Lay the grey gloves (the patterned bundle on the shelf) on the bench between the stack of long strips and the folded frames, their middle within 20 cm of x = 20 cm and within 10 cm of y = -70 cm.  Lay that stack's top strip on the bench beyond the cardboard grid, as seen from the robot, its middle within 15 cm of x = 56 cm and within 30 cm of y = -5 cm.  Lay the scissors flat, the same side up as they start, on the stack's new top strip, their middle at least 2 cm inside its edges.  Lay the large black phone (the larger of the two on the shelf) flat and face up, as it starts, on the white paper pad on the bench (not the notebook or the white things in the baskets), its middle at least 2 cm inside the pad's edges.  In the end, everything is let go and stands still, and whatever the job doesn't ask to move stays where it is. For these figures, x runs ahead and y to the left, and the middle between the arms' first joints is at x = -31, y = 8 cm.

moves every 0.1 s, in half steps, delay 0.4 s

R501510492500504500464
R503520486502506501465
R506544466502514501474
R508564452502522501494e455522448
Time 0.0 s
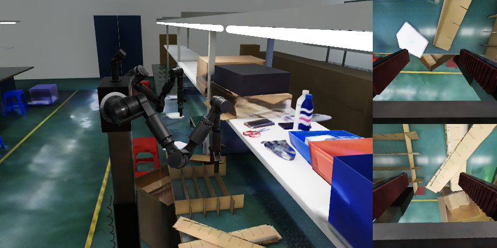C520 R536683573501600500514500401087e493653541 L486684797499600503514503401087e445656816

R509584433502528501506e441526439
R510596423502528501500
R510602419503532503500
R509602420503534503500
R509602420504534501500
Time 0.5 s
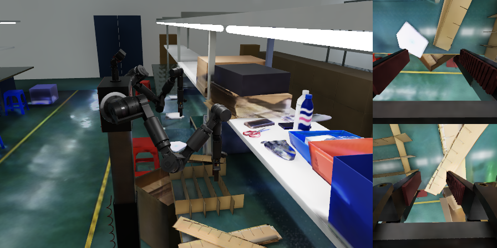C520 R538695563502600501499501400050e485657535 L486684797499600503514503401087e445656816

R509602420504534501500
R507606426504530501500
R506606434502528501500
R503612450501522503500
R502616465501516503500
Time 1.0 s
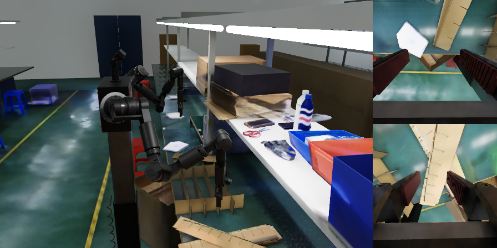C520 R542720542502600503470503405051e471664528 L486684797499600503514503401087e445656816

R500608483502510501500
R498598495502506501500
R497570503
R496548505
R498524506
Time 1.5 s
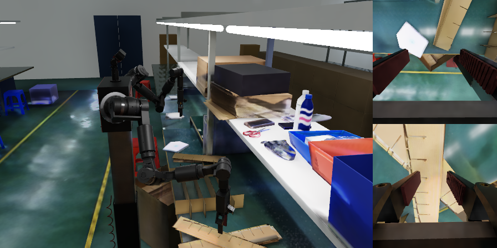C520 R544749529503600503454504411051e463668529 L486684797499600503514503401087e445656816

R500508506
R500502506
R500502506
R500502506
R501502504
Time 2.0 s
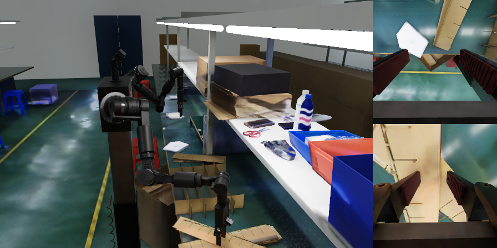C520 R543757528502600503453504412051e461670531 L486684797499600503514503401087e445656816

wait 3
R501510503
R501520503
R501526503
R504526501
R502514501
hold
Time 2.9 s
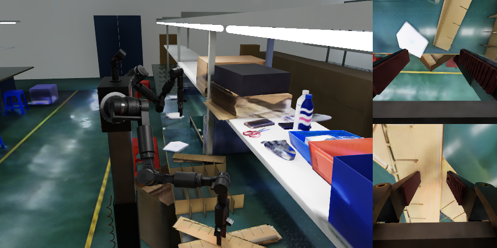C520 R544760529502600504453504412051e462670531 L486684797499600503514503401087e445656816

hold
hold
R500502500
R500504500
hold
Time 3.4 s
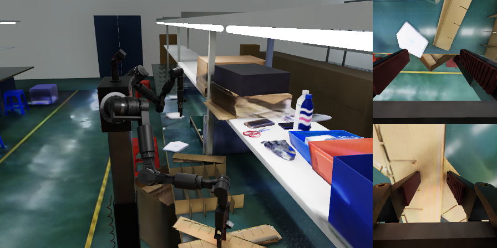C520 R544763529502600504453504412051e462670532 L486684797499600503514503401087e445656816

R502504501
R500506500
R499504502
R500504500
R500500500
R500500500
R500500500
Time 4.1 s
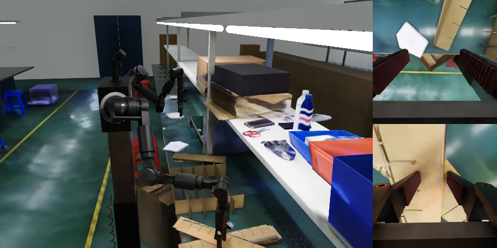C520 R544764529502600504453504412051e462670532 L486684797499600503514503401087e445656816

R498498499
R498496499
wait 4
R504498501503500499500
R508498503
R516498508
R523498512503500499500
R528498516
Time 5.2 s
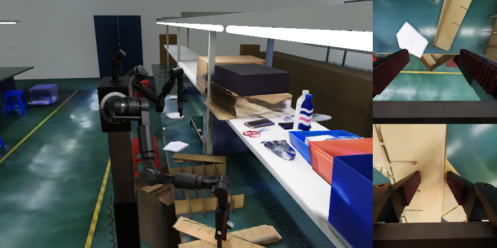C520 R545763529503600504453505412051e463670533 L486684797499600503514503401087e445656816

R529500514
R525500513
R523498512
R513500507
R506500502
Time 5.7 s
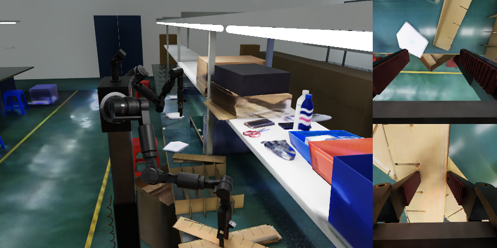C520 R550763533503600506453507412051e466669534 L486684797499600503514503401087e445656816

hold
hold
hold
R505500504
R509500505
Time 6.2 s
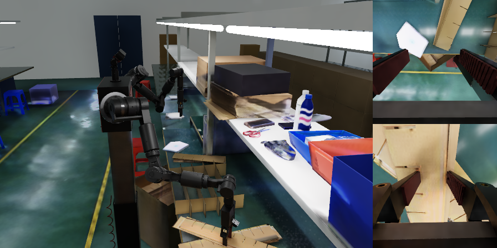C520 R552763534503600506453507412051e470668536 L486684797499600503514503401087e445656816

R518500510
R521500512
R522500510
R521498512
R513498507
R505500504
hold
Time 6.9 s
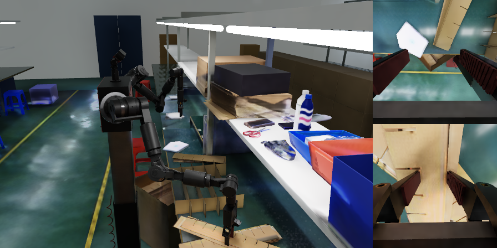C520 R556764535502600506453506412051e473667537 L486684797499600503514503401087e445656816

hold
R499484497
R497468497
R489462524482498502512
R482464551464496504512
R475472589449490507509
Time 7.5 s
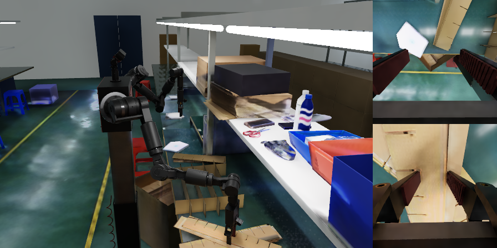C520 R557762536503600506453507412051e475667540 L486684797499600503514503401087e445656816

R471480611437488510500
R481510595441486511500
R494536564445488510500
R497542533461492508500
R502532518477494505500
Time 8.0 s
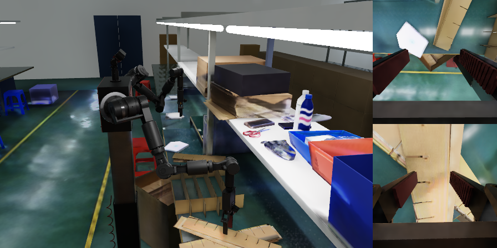C520 R552755552497594467456469416062e479666554 L486684797499600503514503401087e445656816

R500518511490498503500
R501504504
hold
hold
hold
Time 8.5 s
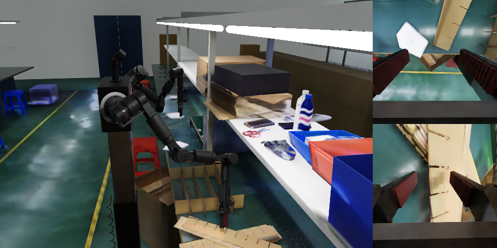C520 R550763557494582444462446425062e487661575 L486684797499600503514503401087e445656816

hold
R493506491
R486510480
R483514475501500498494
R483516475502500501494
R491510484500500500460
R496504492500500500460
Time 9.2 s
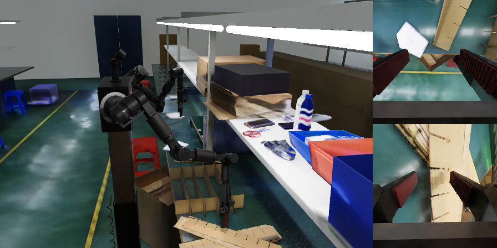C520 R551764557495583444461447425062e487660575 L486684797499600503514503401087e445656816

R500502500500500500460
R500502500500500500467
R501502498500500500468
R500502500500500500468
R501488504
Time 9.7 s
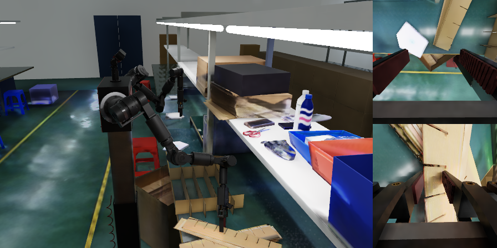C520 R548765554495583444462447424033e484663572 L486684797499600503514503401087e445656816

R502476507
R499454502500500500470
R497440497500500500474
R485430471501500498479
R476426449501500498486
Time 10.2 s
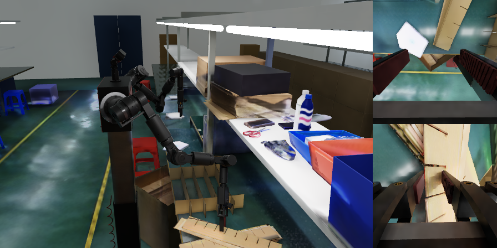C520 R549762554495583444462446425027e484664570 L486684797499600503514503401087e445656816

R490428463500500500490
R509428486500502500495
R516442502
R514458503
R506480500
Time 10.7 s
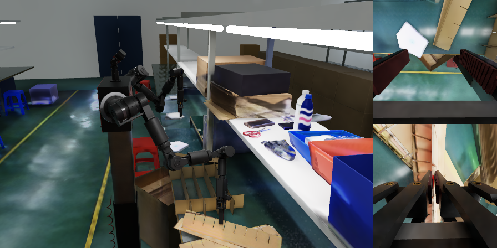C520 R544746547495582443462446425001e481666560 L486684797499600503514503401087e445656816

R503494499
hold
hold
R509494510497494501499
R519492519493488502499
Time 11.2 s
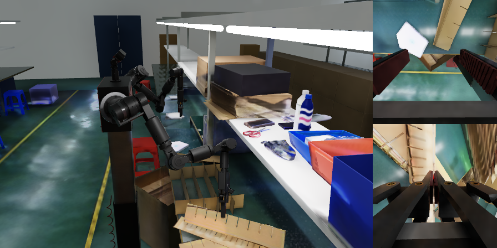C520 R547737548495583444461447425002e484663559 L486684797499600503514503401087e445656816

R542482544484474503499
R559476561477462505498
R575470582475452504498
R582468593473446503498
R582474597476442502498
R580478598480440502498
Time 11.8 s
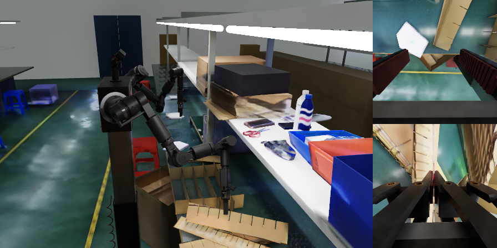C520 R557733557505575434480436426002e488660567 L486684797499600503514503401087e445656816

R574484596487440500499
R570488595492438499498
R567494594496436499498
R563500592499436497498
R564500588501436498498
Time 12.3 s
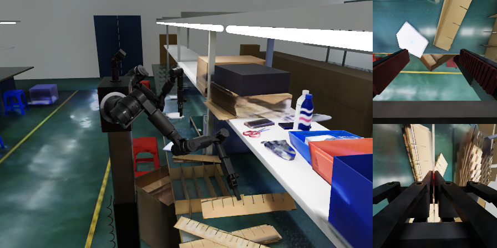C520 R577727581540564435519424437002e491656577 L486684797499600503514503401087e445656816

R562500588500436500498
R563500586501438498499
R563500586501438498498
R560506583500438500498
R559510580500442500499
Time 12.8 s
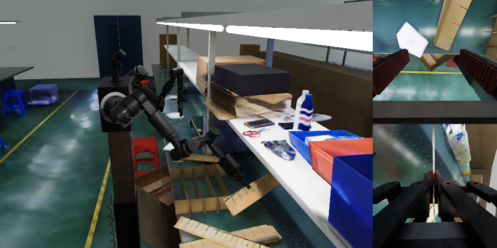C520 R595726606571563468550423459002e491656566 L486684797499600503514503401087e445656816

R548526563503454499498
R538542547503464499499
R527564533500476500498
R519578524500486500499
R511592517501490503498
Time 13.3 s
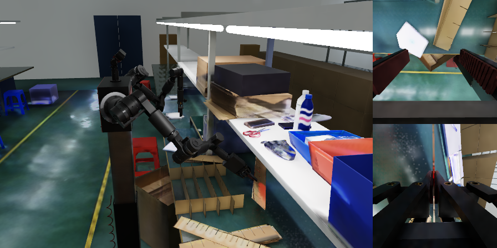C520 R609731626578563506563423489002e494653558 L486684797499600503514503401087e445656816

R505598515501494503499
R502578507
R499558510500498500499
R500538506
R499530504
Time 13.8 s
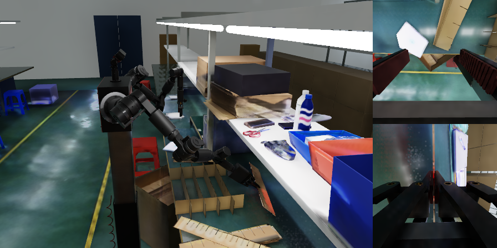C520 R613750629576563515564424496002e494653564 L486684797499600503514503401087e445656816

R501516503500500500515
R504504501501500503515
R495510502502500507517
R485520501501500509508
R478526501500500513506
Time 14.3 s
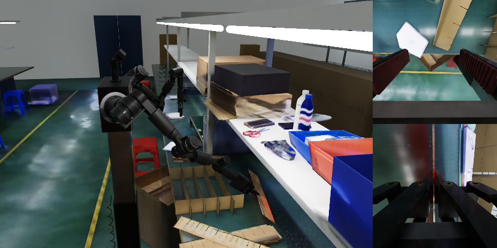C520 R614760630576563515564423497003e492654575 L486684797499600503514503401087e445656816

R476528502501500515505
R482524502504502514500
R487520500502502511500
R494506500502502505516
R494494504504502501516
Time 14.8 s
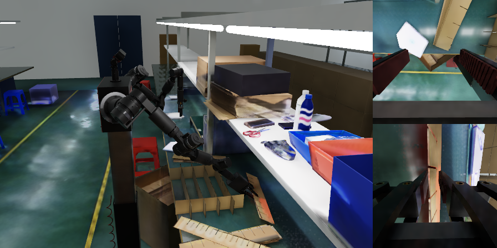C520 R609765632569570516571430498021e494652577 L486684797499600503514503401087e445656816

R495490502500500500523
R497492497498500499514
R499496497498498499509
hold
hold
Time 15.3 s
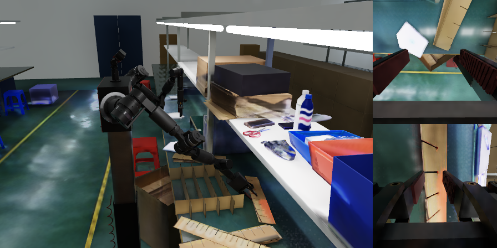C520 R608765634567572518574433495040e495651578 L486684797499600503514503401087e445656816

hold
hold
R496486501
R492472499
R486442493499500502500
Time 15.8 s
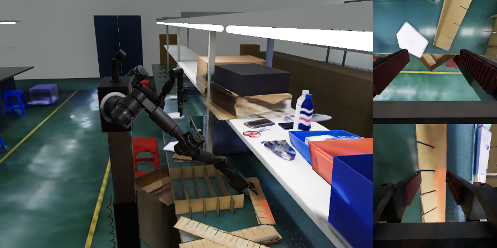C520 R608764633567572517574433496048e496651573 L486684797499600503514503401087e445656816

R479420488
R461410467505512510500
R441412445510522519500
R430418429512528526500
R427424419515530529500
R427422419515532529500
